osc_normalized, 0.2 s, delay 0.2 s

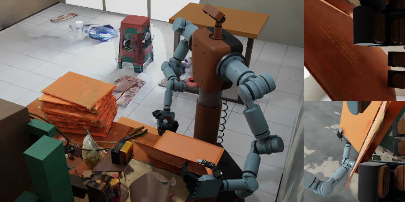R 312 89 5, -5 88 47, 8 -47 88, 49, tips -75 -71 110, -82 -128 117, -61 -143 115, -14 -82 62, 5 -92 53. L 390 556 177, -6 -99 11, 98 -8 -17, 43, tips -74 76 106, -78 129 113, -55 140 112, -12 82 61, 8 92 53. Camera 910 1474 1221, -28 -78 -56, -94 34 0

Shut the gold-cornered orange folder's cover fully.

[0.000, 0.000, 0.000, 0.000, 0.000, 0.000, 0.27, 0.000, 0.000, 0.000, 0.000, 0.000, 0.000, 0.000, 0.000, 0.000, 0.000, 0.000, 0.000, 0.000, 0.000, 0.000, -0.208, -0.161, 0.080, 0.201, -0.229, 0.036, 0.43, 0.000, 0.000, 0.000, 0.000, 0.000, 0.000, 0.000, 0.000, 0.000, 0.000, 0.000, 0.000, 0.000, 0.000, 0.000]
